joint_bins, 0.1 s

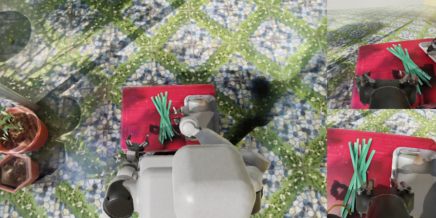R joints -43 64 -24 108 93 -41 76, 408 -41 83, 39 7 -92, 16 -99 -1, 45. L joints 113 -72 -27 -124 -12 16 -4, 300 205 114, 80 -12 -58, -15 -99 0, 88. Camera 47 56 1433, 29 0 -96, -2 -100 -1

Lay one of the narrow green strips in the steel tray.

141 135 122 115 144 129 134 100 128 128 128 128 128 128 128 255
